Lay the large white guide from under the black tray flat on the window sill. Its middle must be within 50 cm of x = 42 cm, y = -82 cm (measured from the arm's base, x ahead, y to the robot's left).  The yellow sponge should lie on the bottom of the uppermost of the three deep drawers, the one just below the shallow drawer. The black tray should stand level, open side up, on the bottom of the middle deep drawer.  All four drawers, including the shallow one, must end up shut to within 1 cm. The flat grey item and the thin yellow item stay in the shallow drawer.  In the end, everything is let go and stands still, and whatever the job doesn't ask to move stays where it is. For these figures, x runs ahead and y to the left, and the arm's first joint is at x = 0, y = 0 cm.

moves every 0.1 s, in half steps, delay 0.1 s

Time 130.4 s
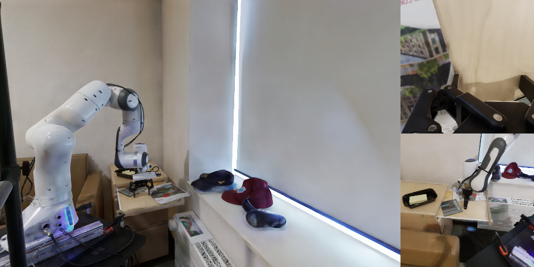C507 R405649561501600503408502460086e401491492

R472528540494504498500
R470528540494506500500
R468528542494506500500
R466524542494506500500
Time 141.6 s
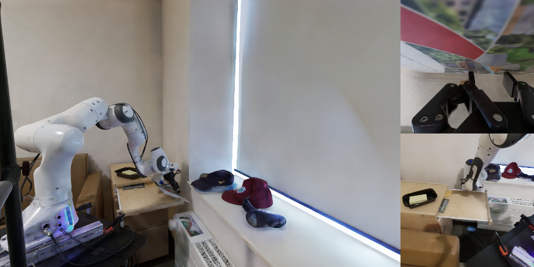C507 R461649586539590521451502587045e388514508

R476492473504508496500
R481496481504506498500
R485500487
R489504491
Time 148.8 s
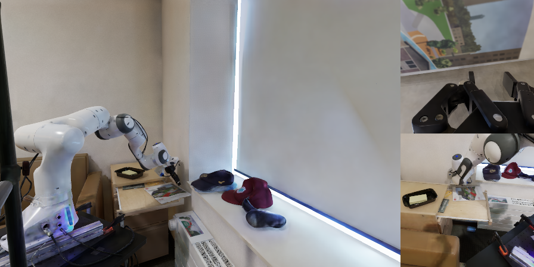C507 R460646611541589519456501590045e387528510

R513516515
R511516513
R511516511
R509514512
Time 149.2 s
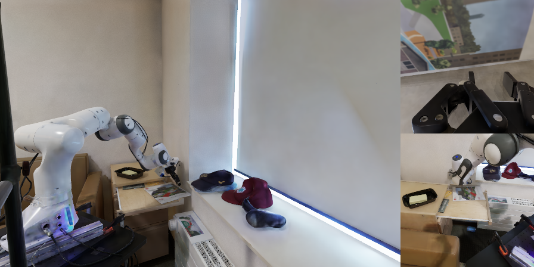C507 R461647611541589519456501590045e388530510

R507504516
R503490522
R499482520
R497482514
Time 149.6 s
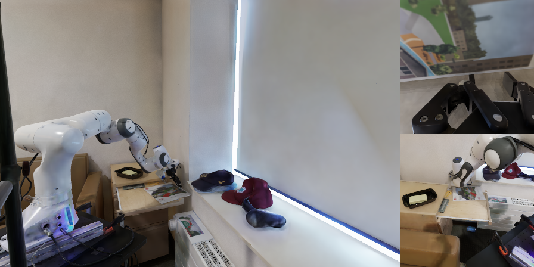C507 R462649612542589520455501589045e389534510

R496488506
R498496498
R498500494
R498502494
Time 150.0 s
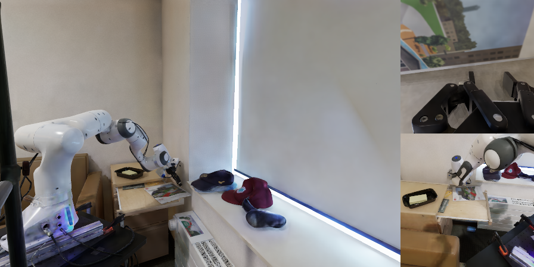C507 R462648614542588520456501590045e389534510

R498500494
R498500494
R498500494
R498500494
R498500494
R498498496
R498498498
R498496500
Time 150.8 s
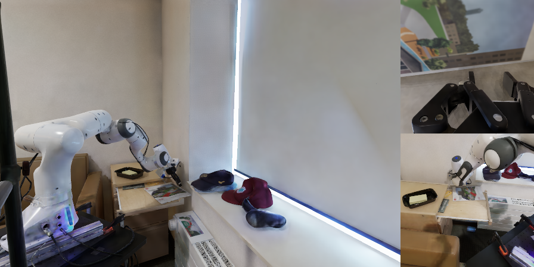C507 R462648613542589520456501590045e389534510

R498496500
R498494500
R505496488
R511496477
R516498469
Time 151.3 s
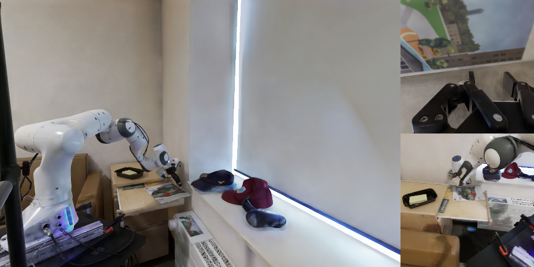C507 R462648612542589519456501590045e389533510

R520498465
R522496463
R524496461
R524494461
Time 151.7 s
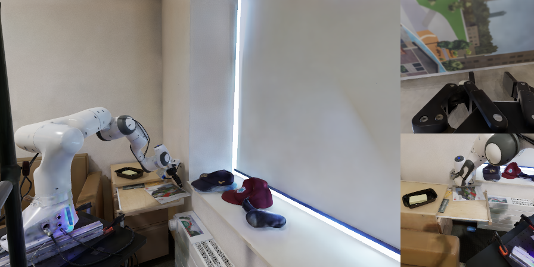C507 R464648608542589519457501590045e390529509

R524494461
R524494461
R524494461
R514494467
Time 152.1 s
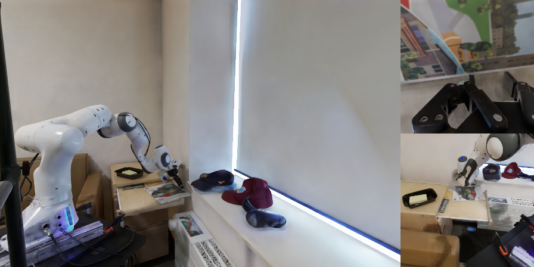C507 R467648602541589519458501591045e391525509

R504494472500494496500
R497492476500494496500
R491492476500494496500
R495492482
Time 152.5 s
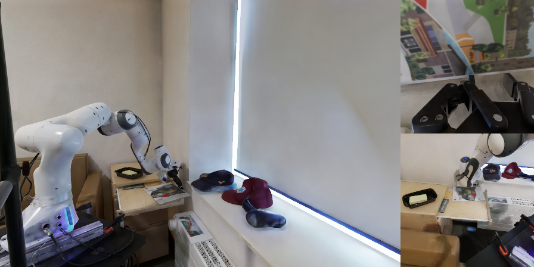C507 R466649598541589519457500590045e391522508

R497492484
R499492484
R503492486
R503494484
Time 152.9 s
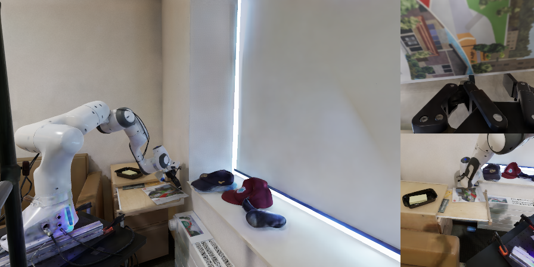C507 R463648596540590519456500590046e389520509

R501494484
R503494486
R505492490
R510492495
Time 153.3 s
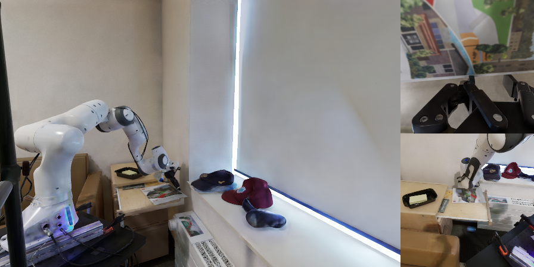C507 R462649594540590519455501589046e388518509

R514490497
R516490501
R518492501504502496500
R514494501
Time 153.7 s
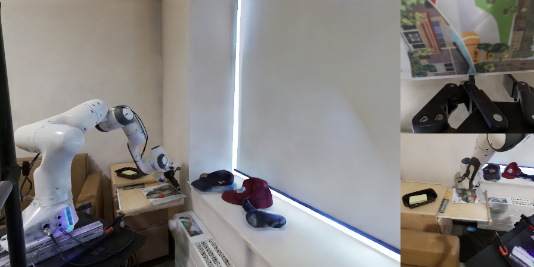C507 R462648593541589519455501589046e388517509

R510496503
R504500504
hold
R498502504
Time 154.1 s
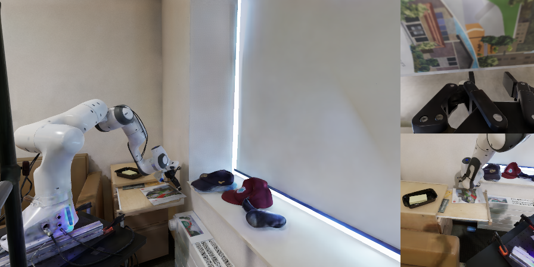C507 R463647593542589520456501590046e387517509

R500504502
hold
hold
hold
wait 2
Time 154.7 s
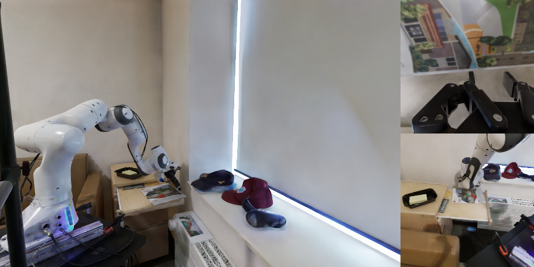C507 R463647593542589520456501590046e387517509

hold
hold
hold
hold
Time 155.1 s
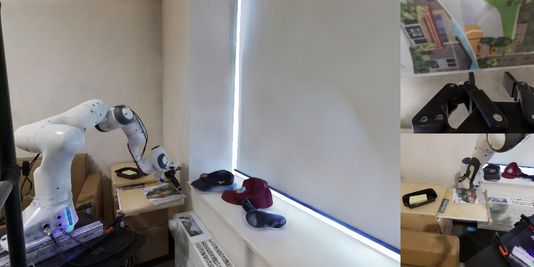C507 R463648593542589520456500590046e387517509

hold
R502498504
R502498504
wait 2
R494498494
R483500483
R474500473
R468500462
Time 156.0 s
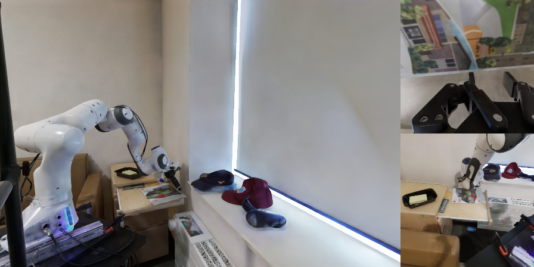C507 R463648593542588521456500590046e387518509

R462498456
R459494452
R466490458
R472486465
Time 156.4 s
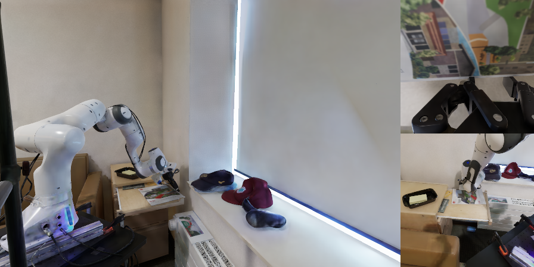C507 R460650590542588522454500589046e384517510

R478484473498506502500
R483484477498506502500
R491466482
R499452486
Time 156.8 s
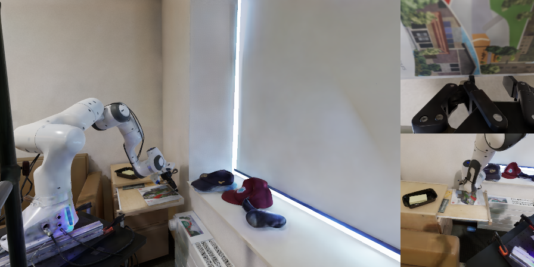C507 R458648589543588521455500589046e382514510

R505454480497524512500
R508460467493546520500
R504476458492566533500
R495490454492578538500
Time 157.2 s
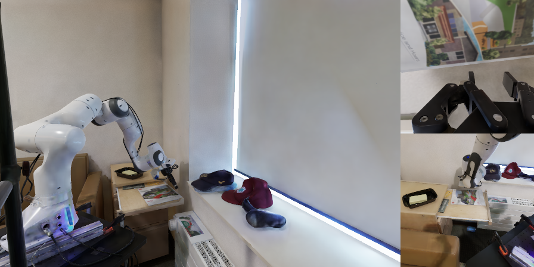C507 R459640585540590513472499596046e382507508

R494498458492584542500
R496502464492586542500
R499516476494582540500
R499530484496578538500
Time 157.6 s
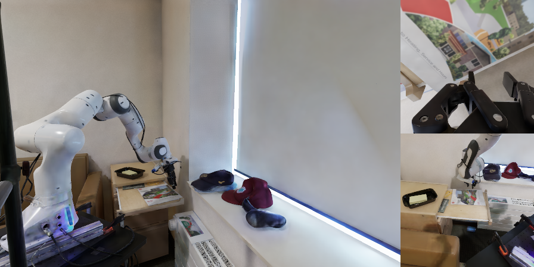C507 R458639578527596498509500600046e385503506

R500532496498552528500
R504534506499530516500
R505532512499514510500
R501530514498508506500
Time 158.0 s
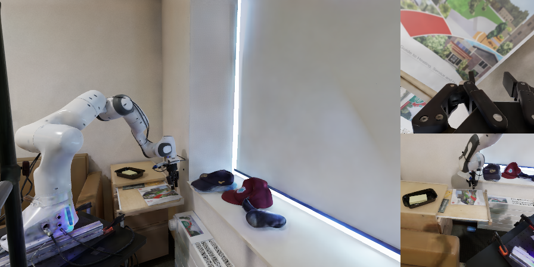C507 R458639575514599492534503594046e390504504

R501528516498506506500
R503524514498504506500
R509518516
R513508519
